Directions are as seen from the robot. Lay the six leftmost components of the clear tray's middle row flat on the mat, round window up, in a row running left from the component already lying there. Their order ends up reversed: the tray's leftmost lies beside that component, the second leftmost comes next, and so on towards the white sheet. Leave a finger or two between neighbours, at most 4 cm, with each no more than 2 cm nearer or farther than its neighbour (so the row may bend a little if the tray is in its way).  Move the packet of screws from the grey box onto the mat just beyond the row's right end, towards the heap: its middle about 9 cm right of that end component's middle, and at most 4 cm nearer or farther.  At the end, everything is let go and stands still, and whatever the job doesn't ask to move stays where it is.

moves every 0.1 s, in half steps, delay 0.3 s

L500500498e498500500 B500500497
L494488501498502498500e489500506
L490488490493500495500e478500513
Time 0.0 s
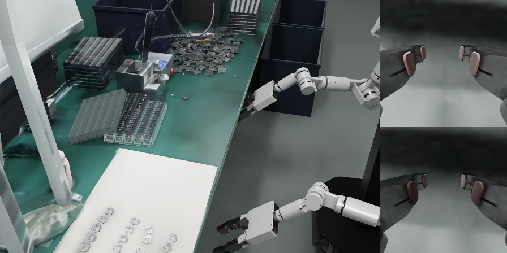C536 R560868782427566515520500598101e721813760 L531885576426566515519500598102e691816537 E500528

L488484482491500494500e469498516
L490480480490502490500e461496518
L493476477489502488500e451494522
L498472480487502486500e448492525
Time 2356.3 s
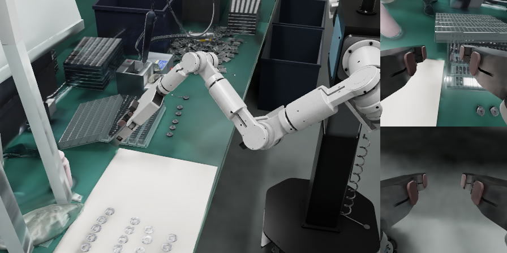C536 R576900770427567515519499598101e709772723 L432775615438577514519497598102e556734555 E500528

L501506504
L502514508
L501516506
L500516500
L502514500
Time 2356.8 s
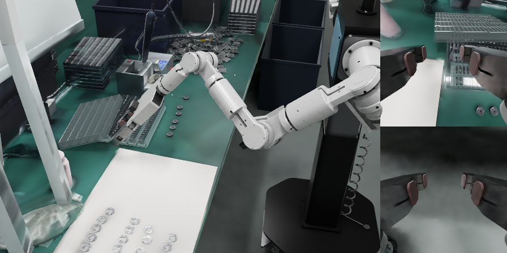C536 R576900770427567515519499598101e709772723 L432775616437577515519497598102e556734555 E500528

L504512499
L506508499
L510504498
L512502498
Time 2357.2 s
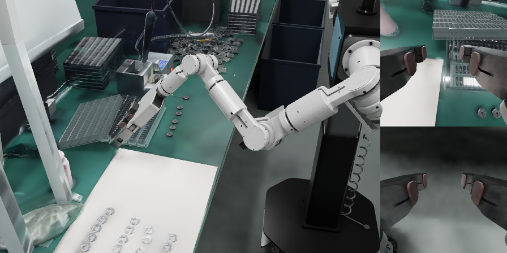C536 R576900770427567515519499598101e709772723 L433779616438577515519497598102e557736555 E500528

L512502498
L512502498
L512502498
L512502498
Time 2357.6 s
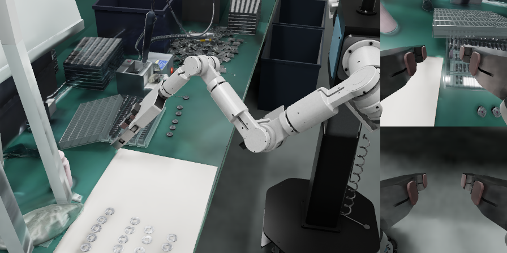C536 R576900770427567515519499598101e709772723 L434779616437576515518496598102e557737555 E500528

L512504498
L510504498
L510502498
L510502498
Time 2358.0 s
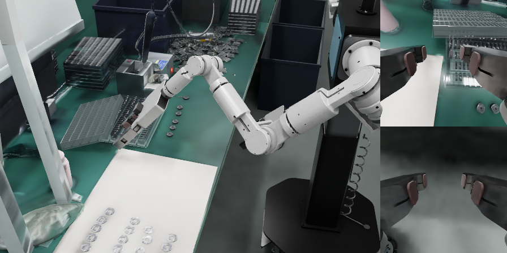C536 R576900770427567515519499598101e709772723 L436778615437576515518496598102e558739554 E500528

L508502498
L502500500
L498496500
L498492500
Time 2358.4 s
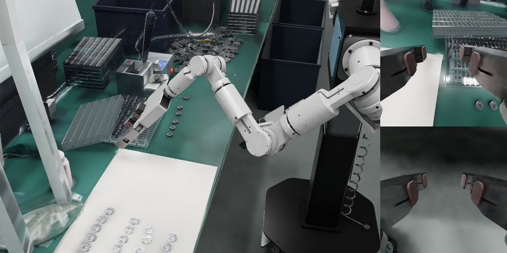C536 R576900770427567515519499598101e709772723 L438777615437576515519496598102e559740554 E500528

L496488501
L496484499
L496482499
L498488498
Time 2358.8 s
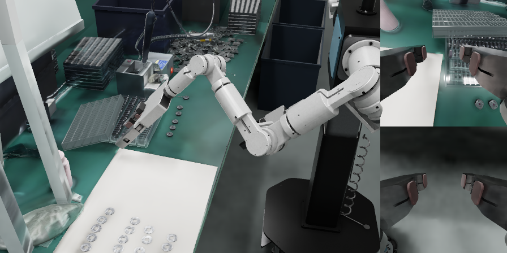C536 R576900770427567515520499598101e709772723 L438777615437577515519497598102e558739554 E500528

L500498500
hold
hold
L494500489
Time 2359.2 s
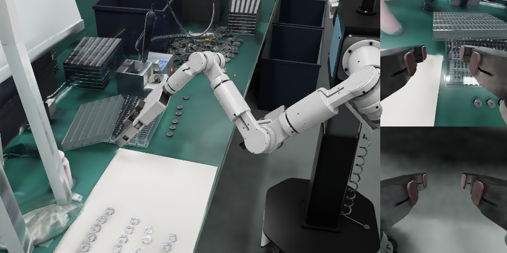C536 R576900770427567515520499598101e710772723 L438775615437577515519497598102e557737554 E500528

L489498478
L487498474
L487498474
L493498485
L493500483
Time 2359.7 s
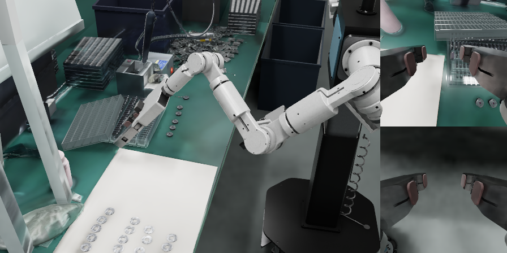C536 R576900771427567515520499598101e710772723 L436775611438577515519497598102e557737552 E500528

L489500478
L489500474
L489500474
L490502480
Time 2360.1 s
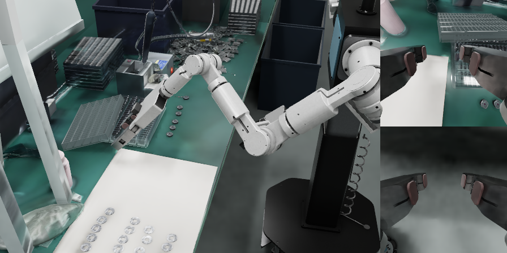C536 R576900771427567515520499598101e710772723 L435774608438577515519497598102e556737550 E500528

L493504483
L495508483
L495508483
L496506489
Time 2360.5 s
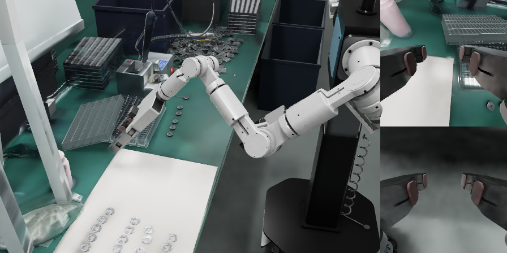C536 R576900771427567515520499598101e710772723 L433774604438577515519497598102e556736547 E500528

L499510496
L500514500
L500514498
L500510500
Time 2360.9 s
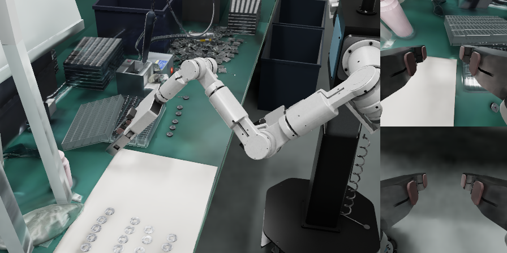C536 R576900771427567515520499598101e710772723 L431775601437577515519496598102e556737546 E500528

L500510500
L500512500
L500512502
L502510502
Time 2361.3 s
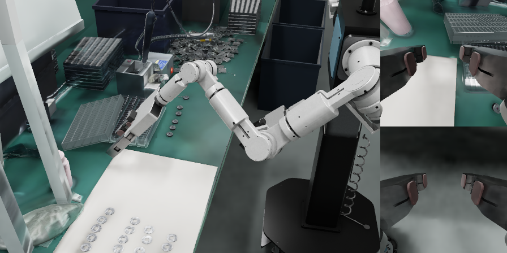C536 R576900771427567515520499598101e710772723 L432777602438577515519496598102e557738546 E500528

L502508500
L500504502
L501502504
L501502506
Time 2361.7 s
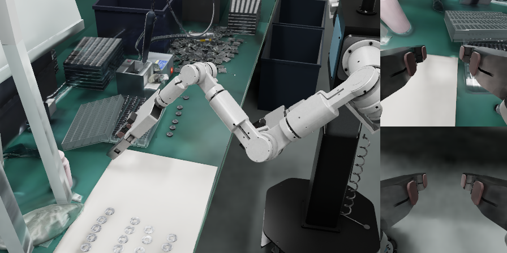C536 R576900771427567515520499598101e710772723 L432779601438577515519496598102e557739545 E500528

L501502506
L501502504
L501502504
L501502504
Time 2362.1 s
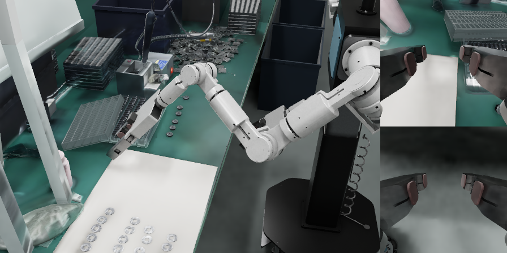C536 R576900771427567515520499598101e710772723 L432779602437577515519497598102e558739546 E500528

L501500506
L501500506
L501502506
L501502504
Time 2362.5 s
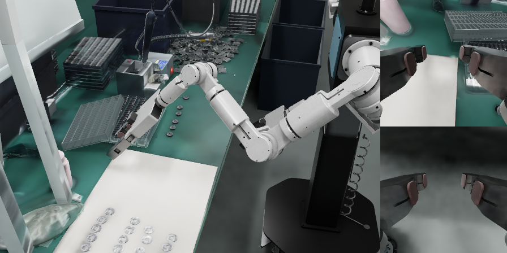C536 R576900770427567515519499598101e709772723 L432779602437576514519497598102e558739546 E500528

L501500504
L501500506
L501502506
L501502504
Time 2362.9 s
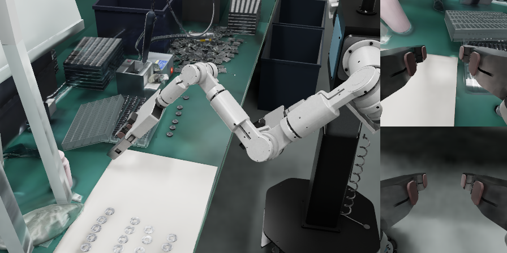C536 R575900770427567515519499598101e709772723 L432779602437576514518497598102e558739546 E500528

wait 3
L500502502
L501502504
L501500506
L501500506
L501502506
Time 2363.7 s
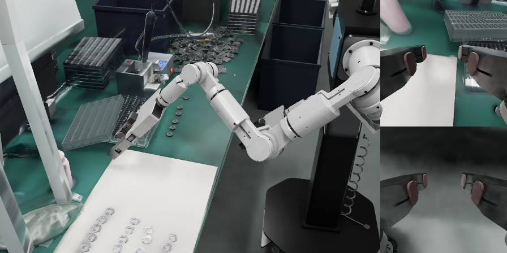C536 R575900770427567515519499598101e709772723 L432779603437576514518497598101e558739547 E500528

L501502506
L501500506
L501500506
L501502504
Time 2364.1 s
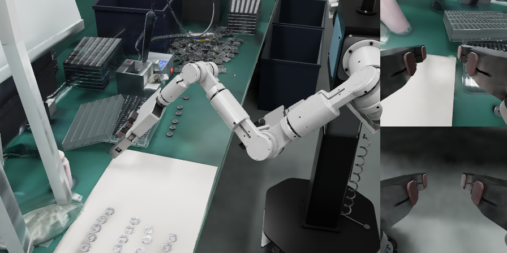C536 R575900770427567515519499598101e709772723 L432779604437576514518497598101e558739547 E500528

hold
hold
hold
hold
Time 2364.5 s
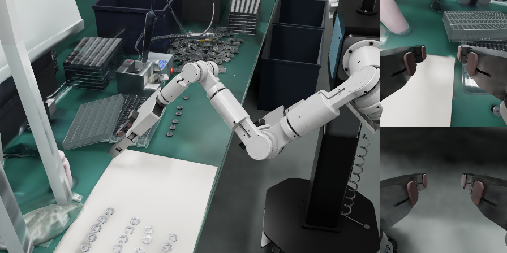C536 R575900770427567515519499598101e709772723 L432779604437576514518497598101e558738548 E500528

L500500502
L501500506
L501500506
hold
L499500496
L498500490
L498494488
L498488490
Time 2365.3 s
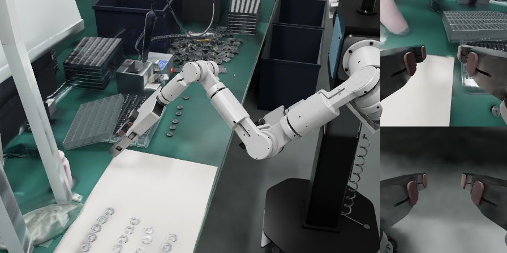C536 R575900770427567515519499598101e709772723 L432779605437576514518497598101e558738548 E500528

L499478496
L502474500501500504500
L500482500
L502492508501500504500
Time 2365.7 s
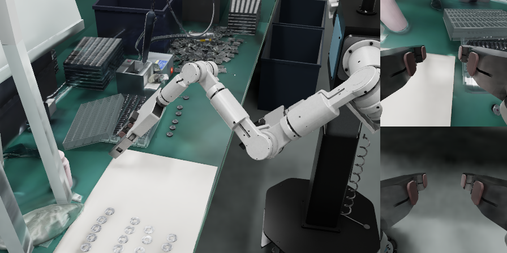C536 R575900770427567515519499598101e709772723 L433779604438577514518497598102e558738548 E500528

L505494513501500506500
L507498513501500506500
L504496511
L504498511501498504500
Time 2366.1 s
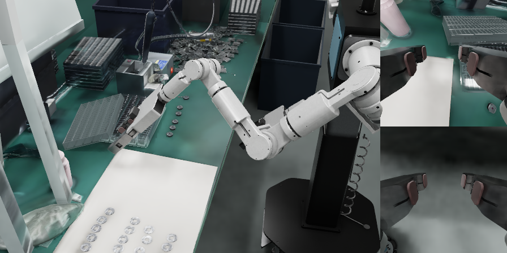C536 R575900770427567515519499598101e709772723 L433775605435575515519497598102e558739548 E500528

L504498509501498506500
L506504509
L504502509501500504500
L502500510
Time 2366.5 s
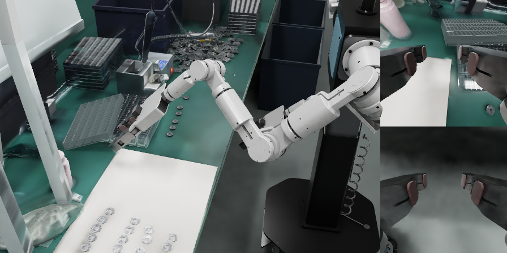C536 R575900770427567515519499598101e709772723 L434774608432572514518497598102e560742548 E500528

L503504507501500504500
L503502506
L503504506
L501502506500500502500
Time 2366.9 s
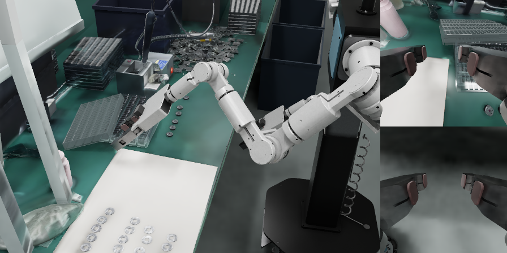C536 R575900770427567515519499598101e709772723 L435774610430570515518497598102e562744549 E500528

L501500506
L503502504501500504500
L501500504
L502504502
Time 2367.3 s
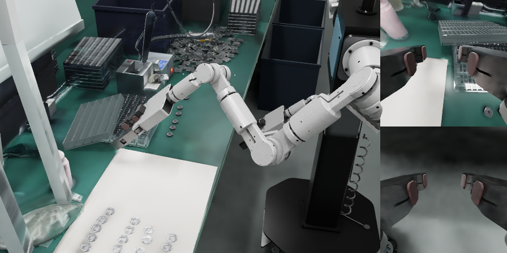C536 R575900770427567515519499598101e709772723 L435775611429569515518497598102e563746549 E500528

L501502504500500502500
L501502504501500504500
L503504504
L503504504501500504500
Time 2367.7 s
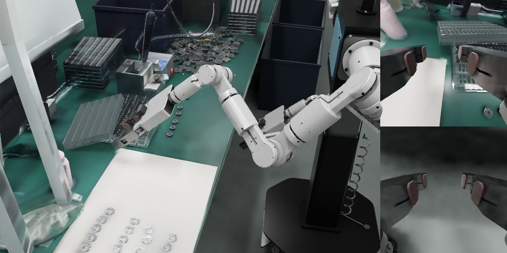C536 R575900770427567515519499598101e709772723 L435775612428567515518497598102e564748549 E500528

L501502504
L503504504
hold
hold
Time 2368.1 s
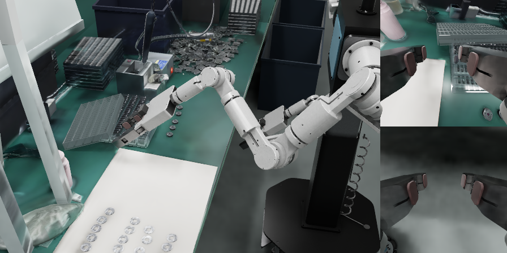C536 R575900770427567515519499598101e709772723 L436776613426566516519497598102e566749548 E500528

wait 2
L496502499501498504487
L493500497501498506487
L495504497
L496504501501500504500
L496502499
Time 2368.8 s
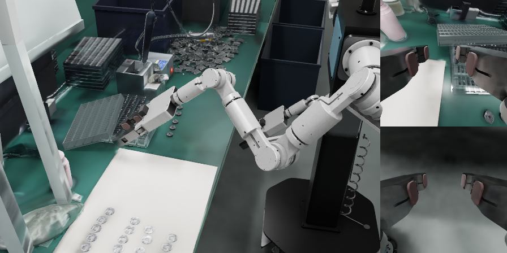C536 R575900770427567515519499598101e709772723 L435775614424564516518497598086e567751548 E500528

L498506498500500500516
L496504499500500500515
L496504499
hold
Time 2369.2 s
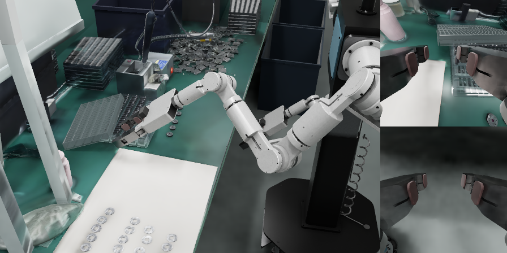C536 R575900770427567515519499598101e709772723 L434776614423562516518497598099e568752547 E500528

L498502500
L498504498
L496504499
L498504500
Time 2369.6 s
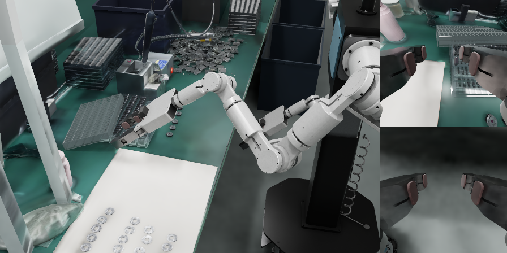C536 R575900770427567515519499598101e709772723 L434776614423562516518497598101e568752547 E500528

L498504500
L496504501
L498504500
hold
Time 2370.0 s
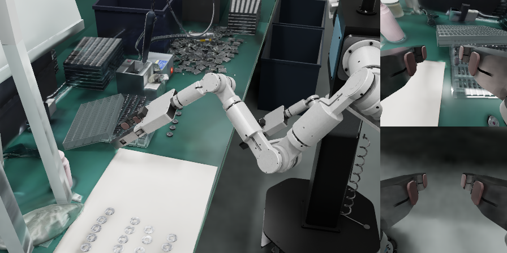C536 R575900770427567515519499598101e709772723 L433776614423562516519497598101e568752547 E500528

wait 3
L498504500
L498506500
L500504500
L500506500
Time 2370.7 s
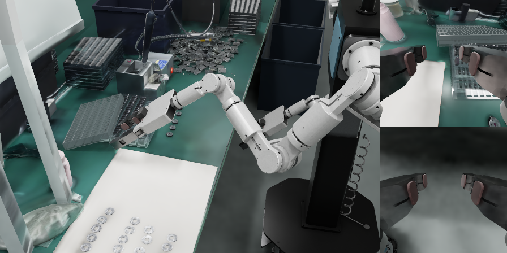C536 R575900770427567515519499598101e709772723 L433777614423562516519497598101e568752547 E500528

L498504500
L500504500
L500506500
L500506500
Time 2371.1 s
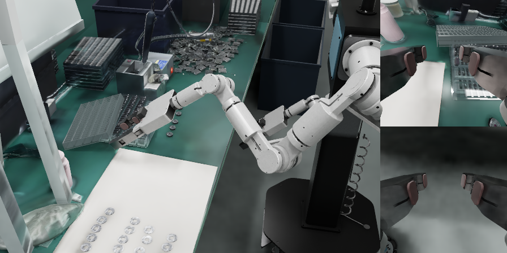C536 R575900770427567515519499598101e709772723 L432777614423561517519497598101e568752547 E500528

hold
hold
hold
hold
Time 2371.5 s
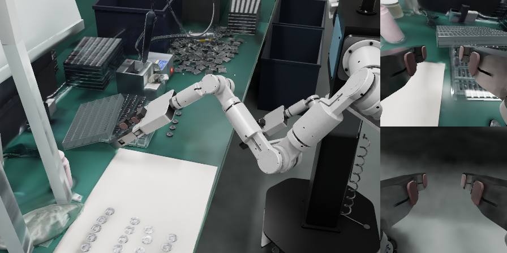C536 R575900770427567515519499598101e709772723 L432777614423561517518496598101e568752547 E500528

L502498500
L502494500
L502490500
L502486498
L501492496
L503498495
L503500495
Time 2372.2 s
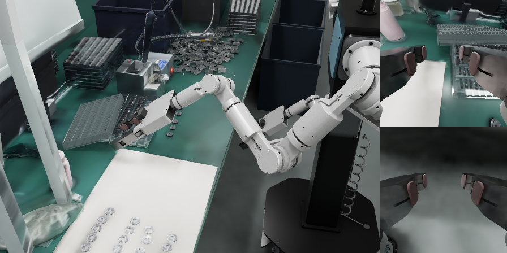C536 R575900770427567515519499598101e709772723 L433777613423562516518497598101e568752547 E500528

L502498498
L502502498
L502504498
L502506498
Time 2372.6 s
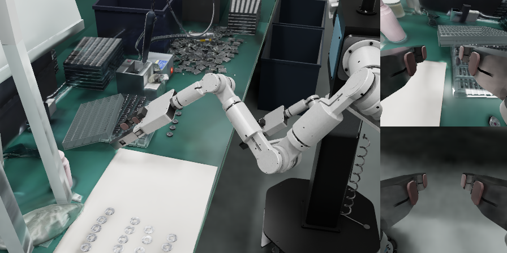C536 R575900770427567515519499598101e709772723 L433776613423562516518497598101e568752547 E500528

L502504500
hold
hold
hold
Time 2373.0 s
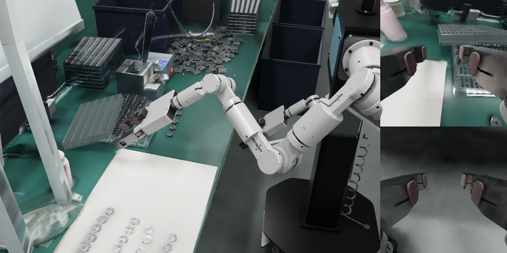C536 R575900770427567515519499598101e709772723 L434777612423562516518497598101e568752546 E500528

L498504500
L498504500
L500504500
L500504500
L500506500
L500506500
hold
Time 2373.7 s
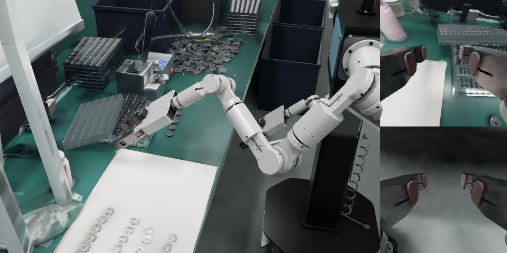C536 R575900770427567515519499598101e709772723 L434777613423562516518497598101e569753546 E500528

hold
hold
hold
L498502498
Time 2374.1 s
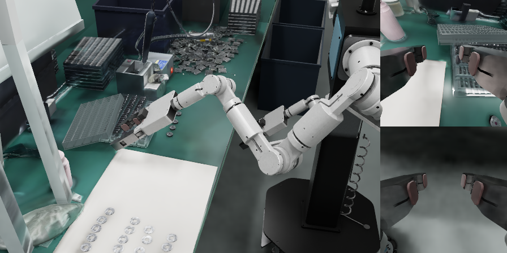C536 R575900770427567515519499598101e709772723 L433777613423562517518496598101e569753546 E500528

L498502498
L498504500
L498504500
hold
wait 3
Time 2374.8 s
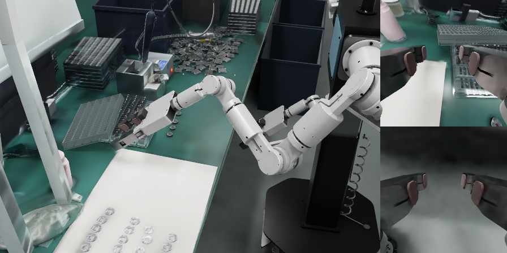C536 R575900770427567515519499598101e709772723 L433777613423561517518496598101e569753546 E500528

L500504502
L498504502
L498504500
L498504500
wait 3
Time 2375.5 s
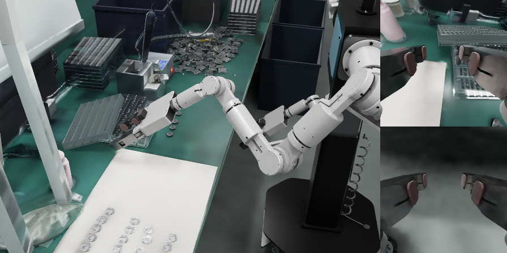C536 R575900770427567515519499598101e709772723 L432777613423561517518496598101e569753546 E500528

hold
L498500500
hold
L498500500
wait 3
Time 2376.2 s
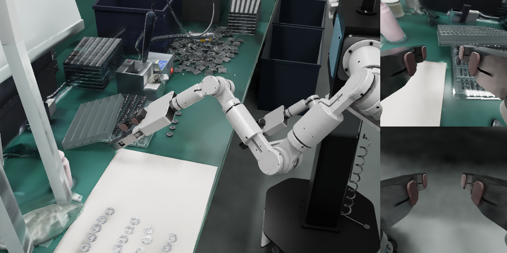C536 R575900770427567515519499598101e709772723 L432777613423561516518496598101e569753546 E500528

hold
hold
hold
L500504500
L502502500
hold
L502502500
L504502499
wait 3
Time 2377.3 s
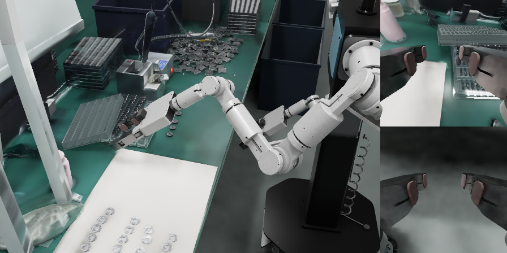C536 R575900770427567515519499598101e709772723 L432778613423561517518496598101e569753546 E500528

hold
L500496500
L502490500
L502488500
L504488501501500504500
L506488501501500506500
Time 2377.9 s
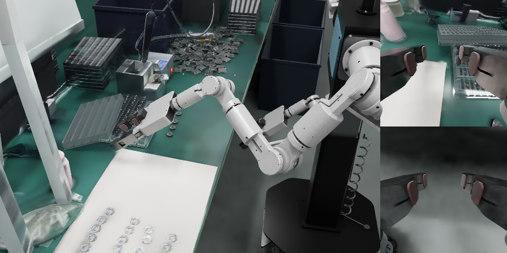C536 R576900770427567515519499598101e709772723 L433777613423561516518496598101e569753546 E500528

L510492498501500506500
L508496498
L506502499501500504500
L506502499501500506500
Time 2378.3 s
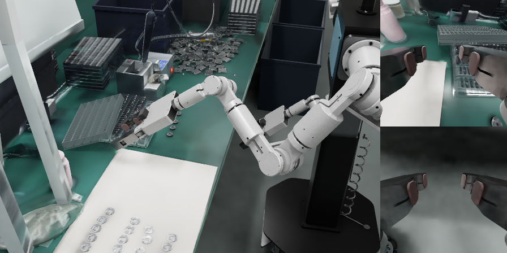C536 R576900770427567515520499598101e709772723 L434776613421560516518497598101e570755546 E500528

L506504499
L502506500
L498504500
L498504500
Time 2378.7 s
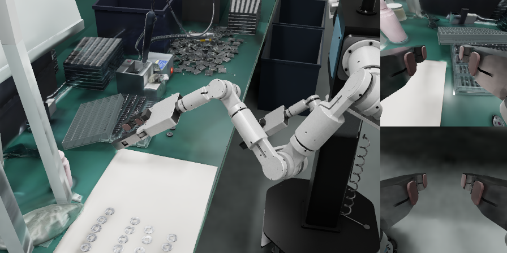C536 R576900770427567515519499598101e709772723 L435777612420557517519498598101e573757544 E500528

L500504500
L500504500
L500506500
L500506500
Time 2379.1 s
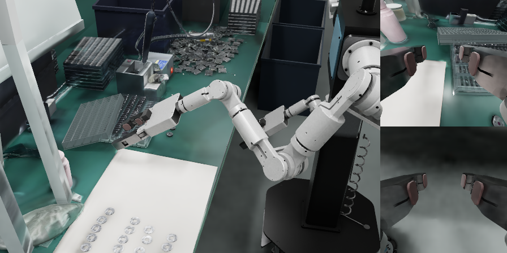C536 R576900770427567515519499598101e709772723 L435777613420557517519497598101e573758544 E500528

hold
L498502500
L498502500
hold
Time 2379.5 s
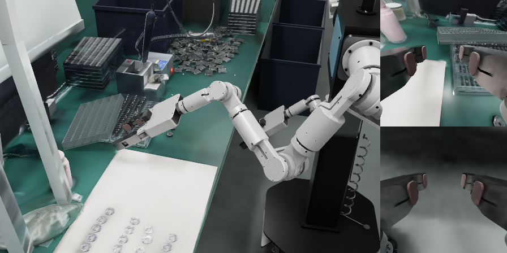C536 R576900770427567515519499598101e709772723 L435777613419557517519497598101e573758544 E500528

hold
hold
hold
L500502500
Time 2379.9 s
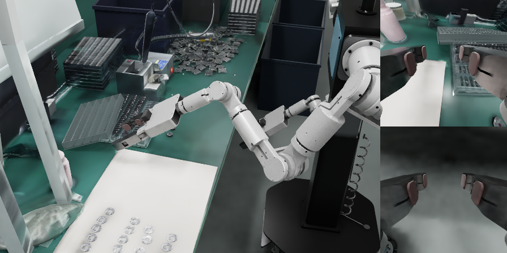C536 R576900770427567515519499598101e709772723 L435777613419556517519496598101e573758544 E500528

L498504500
L498504500
L498502500
hold
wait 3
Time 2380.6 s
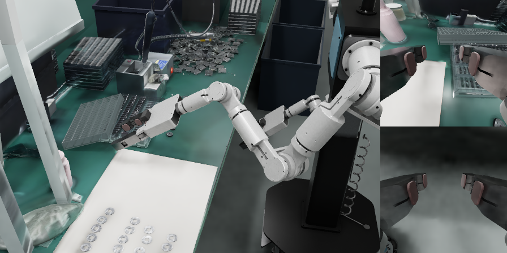C536 R576900770427567515519499598101e709772723 L434777613419556517519497598101e573758544 E500528

L496500501
L496500499
L496498499
hold
L498502502
L498502500
hold
